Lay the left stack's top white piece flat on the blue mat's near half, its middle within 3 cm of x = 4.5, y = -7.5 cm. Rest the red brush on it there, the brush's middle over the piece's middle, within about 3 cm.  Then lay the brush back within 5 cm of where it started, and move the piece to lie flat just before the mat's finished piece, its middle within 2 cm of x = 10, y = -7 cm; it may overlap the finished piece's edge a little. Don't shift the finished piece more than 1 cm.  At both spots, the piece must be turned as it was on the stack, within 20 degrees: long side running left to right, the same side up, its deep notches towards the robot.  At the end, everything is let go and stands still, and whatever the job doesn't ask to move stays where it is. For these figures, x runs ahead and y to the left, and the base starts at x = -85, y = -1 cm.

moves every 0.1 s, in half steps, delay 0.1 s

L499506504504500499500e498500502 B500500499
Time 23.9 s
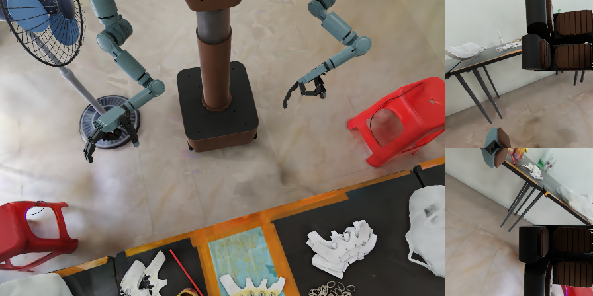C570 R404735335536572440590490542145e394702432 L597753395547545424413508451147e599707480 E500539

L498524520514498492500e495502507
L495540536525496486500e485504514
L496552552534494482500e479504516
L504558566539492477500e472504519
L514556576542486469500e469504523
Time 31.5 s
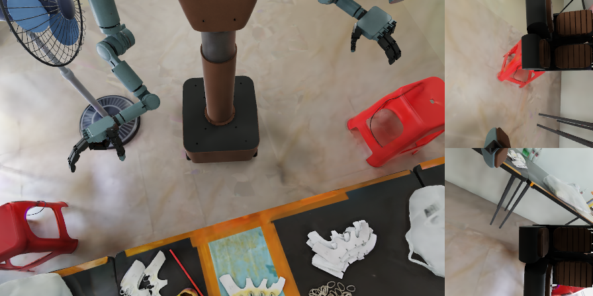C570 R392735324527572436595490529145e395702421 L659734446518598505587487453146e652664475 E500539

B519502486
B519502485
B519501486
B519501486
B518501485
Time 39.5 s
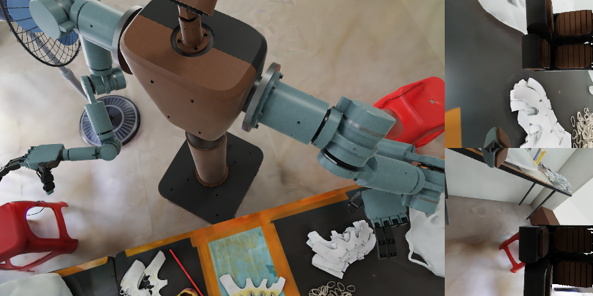C570 R333735301490572431596490475145e386702382 L624734265518598495549487414146e634664294 E500539

B519502486
B519501486
B519501486
B519501485
B519502485
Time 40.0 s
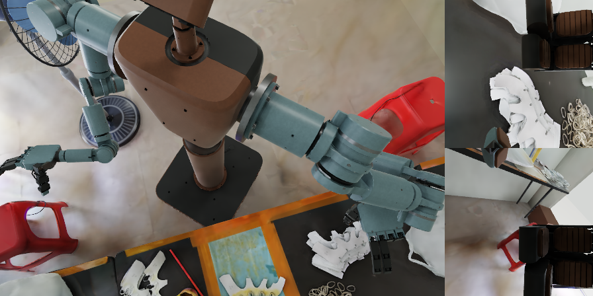C570 R329735301487572432595490472145e385702380 L618734255518598495547487413146e630664284 E500539

B514502490
B509501493
hold
hold
hold
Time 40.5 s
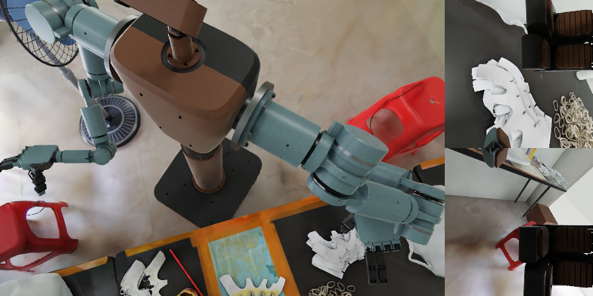C570 R326735301486572432595490469145e384702379 L615734249518598494544487411146e626664277 E500539

hold
hold
L502508496500500500471
L505514492500500500471
L505516490500502500471
L506520487499502498474
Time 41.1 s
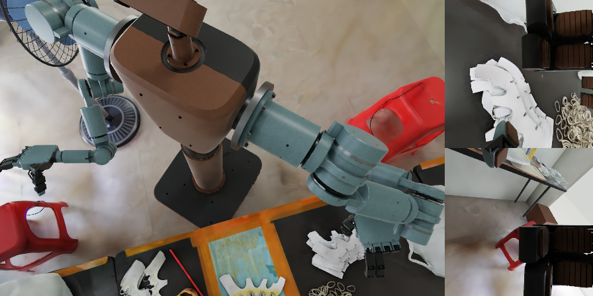C570 R326735301486572432595490469145e384702379 L615736247518598494544487411093e626665277 E500539

L506520487499502498470
L504520488498502501474e501504513
L504514491e501500513
L504508495
L501504497
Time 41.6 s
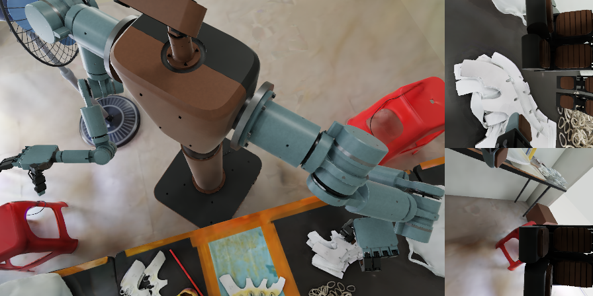C570 R326735301486572432595490469145e384702379 L616741244518598493542486411057e626666278 E500539

hold
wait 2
L504510495
L508520490
L507524489
L505526490
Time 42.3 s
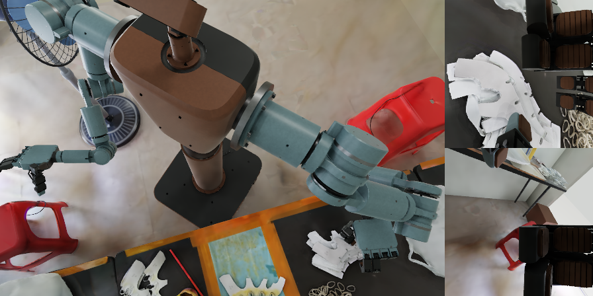C570 R326735301486572432595490469145e384702379 L618745243518598493542486410057e625668279 E500539

L501524494
L500520500
L500510500
hold
hold
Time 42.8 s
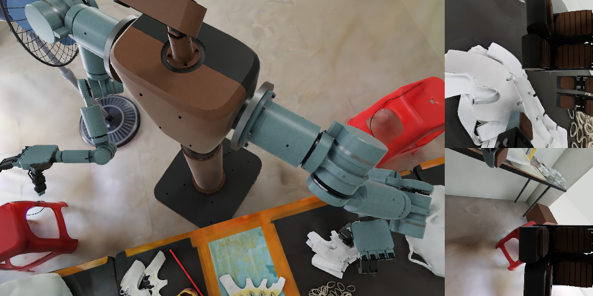C570 R326735301486572432595490469145e384702379 L617749242517598493542486410055e624670280 E500539

hold
L500494500507496503500
L500486500512492504500
L496490512513490506500
L488498526514490508500
L486504530510492505500
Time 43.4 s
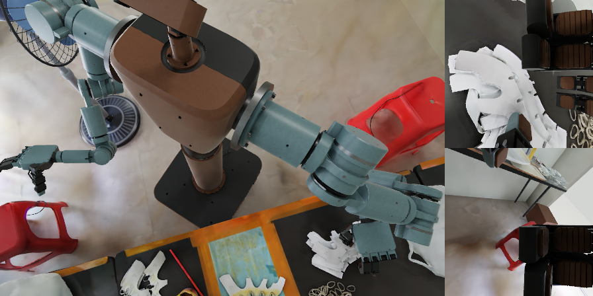C570 R326735301486572432595490469145e384702379 L617747244514599502549495413057e625667277 E500539

L488506529508494505500
L493510519504496502500
L499514506
L501514497500500500485
L499512494500500500485
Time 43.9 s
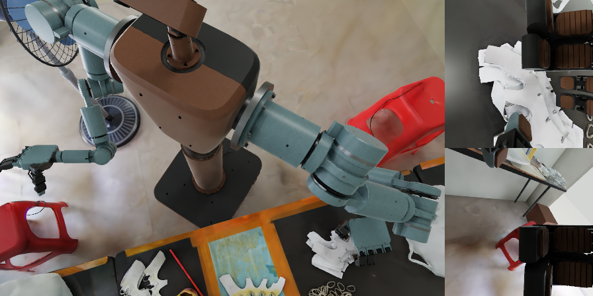C570 R326735301486572432595490469145e384702379 L615750249512599508552501414052e625668279 E500539

L497508492500500500490
L499504494500500500493
L500502496500500500489
L499500498500500500492
L500500500
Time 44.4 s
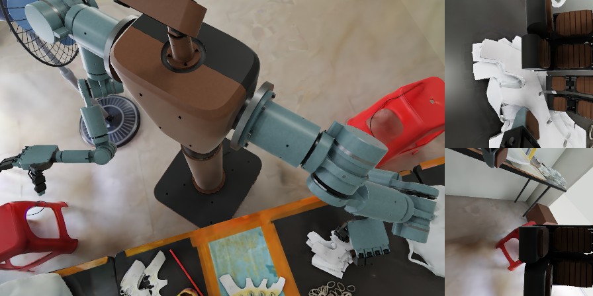C570 R326735301486572432595490469145e384702379 L615751248512599508552501414027e625668278 E500539

hold
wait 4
L500488500
L500476500
L502462499
L500452500
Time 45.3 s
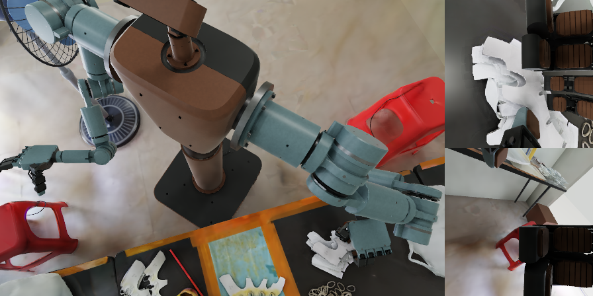C570 R326735301486572432595490469145e384702379 L615746247511599507552500415025e625666276 E500539

L500462500
L500472500
L500486500
hold
hold
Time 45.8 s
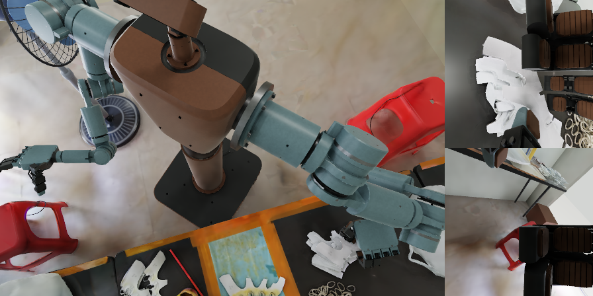C570 R326735301486572432595490469145e384702379 L614740247511599507552500415025e627662273 E500539

hold
L468496499
L436494500500502500500
L411496497
L396496496501502502500
L380498497500504504500
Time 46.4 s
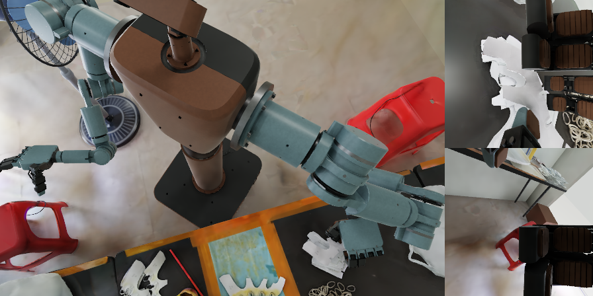C570 R326735301486572432595490469145e384702379 L600739247513599508551500414025e624667275 E500539

L370502496
L363504496499502503500
L360506495499504503500
L360508498
L363508496500502504500
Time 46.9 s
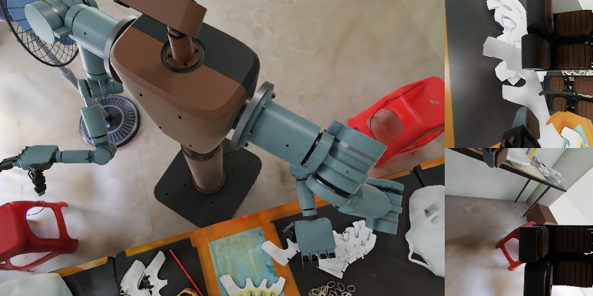C570 R326735301486572432595490469145e384702379 L561740246514599508547501412025e609687286 E500539

L375516496500504504500
L385522497
L400530499499502503500
L414536498e422532507
L446536496e443520500
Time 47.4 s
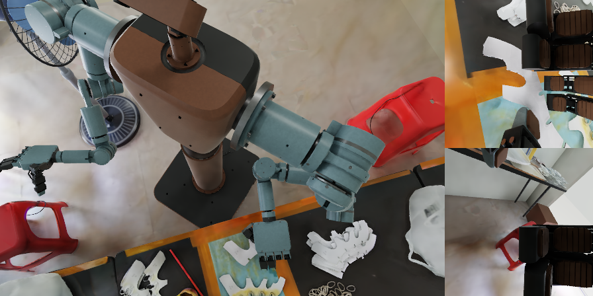C570 R326735301486572432595490469145e384702379 L534746245512599507544501410025e590700292 E500539

L463532497500502500500
L483528499
L497524499
L501520502
L500514500
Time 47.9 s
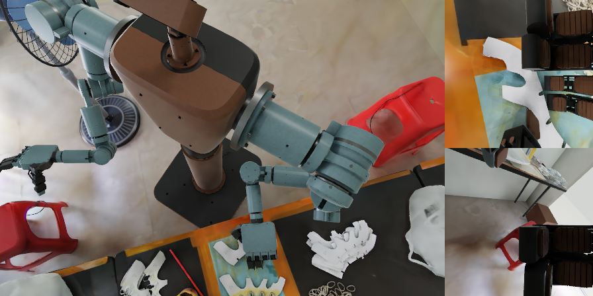C570 R326735301486572432595490469145e384702379 L527754245512599507543501410025e581702293 E500539

L500506500500500500508
L500500500500500500508
hold
hold
hold
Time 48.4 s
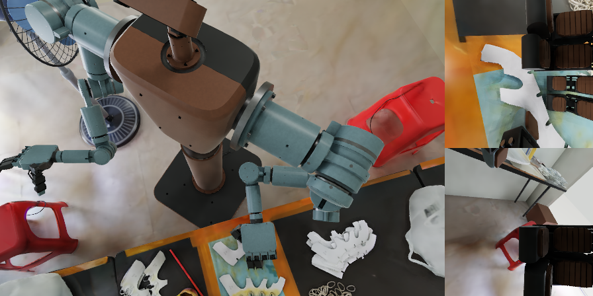C570 R326735301486572432595490469145e384702379 L527755245512599507543501410030e581703293 E500539

hold
L500500500500500500510
L500498500500500500510
L500496500500500500505
L500494500
L500494500
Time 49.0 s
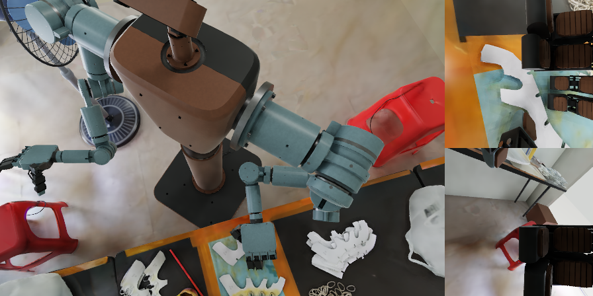C570 R326735301486572432595490469145e384702379 L527755245512599507543502410037e581702293 E500539

hold
hold
hold
L500480500
L500462500
L499462498500500500521
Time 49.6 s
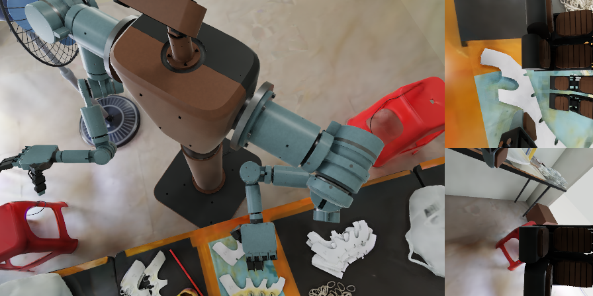C570 R326735301486572432595490469145e384702379 L527751245512599507543501410038e581702293 E500539

L500466500500500500521
L500482500498500501509
L500496500
hold
hold
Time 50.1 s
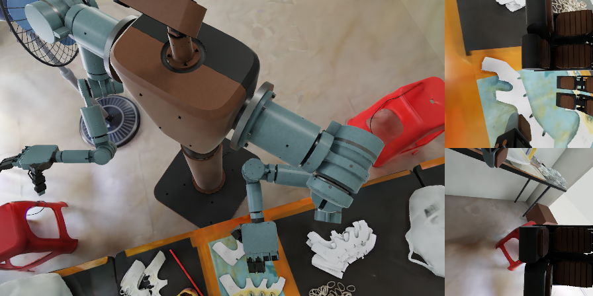C570 R326735301486572432595490469145e384702379 L527746245512599507543501410058e582702292 E500539

hold
L470494498497514499500
L441490492493528500500
L417486488487538501493
L403484488484546501494
L394486486483552499495
L385486482480556498500
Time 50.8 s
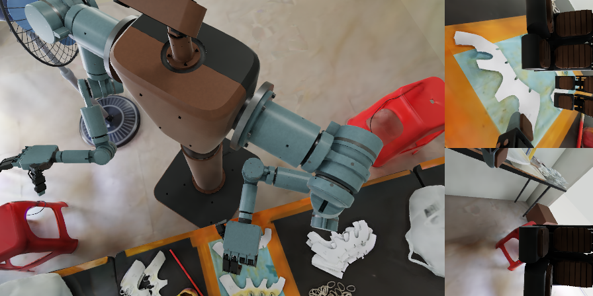C570 R326735301486572432595490469145e384702379 L506743243512599492511491401052e581702285 E500539

L382492482480556498500
L380496481481556500500
L388502483481554500494
L392506483480550498493
L407506483483542499500
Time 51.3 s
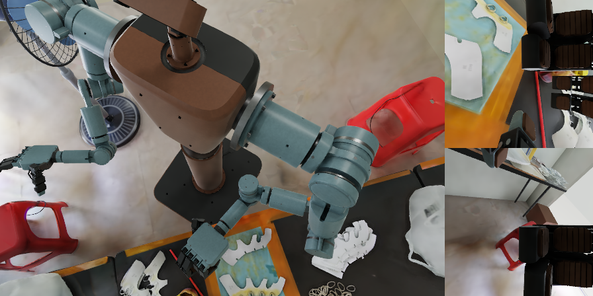C570 R326735301486572432595490469145e384702379 L471743239501595469455472415040e574700266 E500539

L420508486487538499500
L446506489490526499500
L467504492493516500500
L483502496496508500500
L496500498
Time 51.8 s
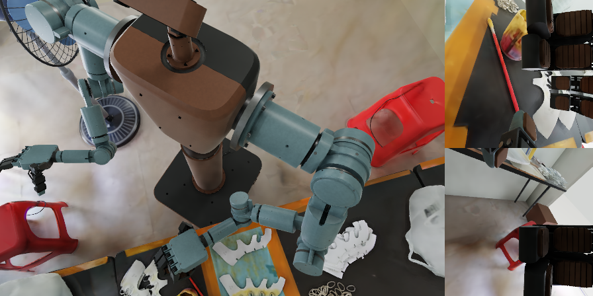C570 R326735301486572432595490469145e384702379 L458745237493592462438466429040e566698258 E500539

hold
hold
hold
L503510498
L506520494
L506526494500502500500
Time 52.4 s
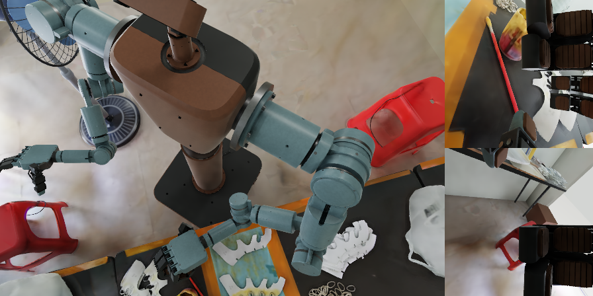C570 R326735301486572432595490469145e384702379 L458747236492592462438466430040e564698258 E500539

L506530494
L504530495
L500528500
L500524500
L500518500
